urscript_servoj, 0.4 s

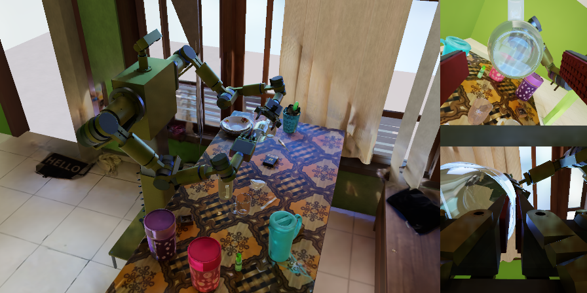R joints -54 106 -94 78 76 -84 -58, 530 11 379, -1 100 0, -99 -1 11, 5. L joints -133 -88 92 -65 -93 89 43, 565 117 375, 0 -100 0, -87 0 49, 81. Camera 909 -1476 1345, -28 78 -56, 94 34 0
servoj([-0.9433, 1.8416, -1.6342, 1.3660, 1.3210, -1.4592, -1.0177]) # right
rq_move(239) # right
servoj([-2.3186, -1.5335, 1.6115, -1.1329, -1.6237, 1.5456, 0.7433]) # left
rq_move(6) # left

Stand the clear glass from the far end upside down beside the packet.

servoj([-0.9470, 1.8402, -1.6339, 1.3685, 1.3200, -1.4590, -1.0144]) # right
rq_move(255) # right
servoj([-2.2997, -1.5883, 1.6483, -1.1775, -1.5832, 1.4887, 0.7139]) # left
rq_move(0) # left
